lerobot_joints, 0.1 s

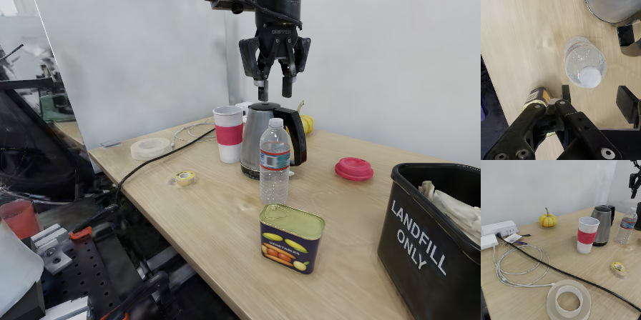R joints -10 -4 -3 -133 -1 128 87, 484 -116 245, -1 -1 -100, 98 -18 -1, 54. Camera 133 -412 336, 59 68 -45, 74 -67 -3
{"j1.pos": -10.4, "j2.pos": -4.4, "j3.pos": -2.8, "j4.pos": -132.5, "j5.pos": -1.1, "j6.pos": 127.9, "j7.pos": 86.7, "grip.pos": 61}

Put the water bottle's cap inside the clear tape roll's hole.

{"j1.pos": -10.5, "j2.pos": -4.0, "j3.pos": -2.9, "j4.pos": -132.4, "j5.pos": -0.1, "j6.pos": 128.4, "j7.pos": 86.1, "grip.pos": 61}
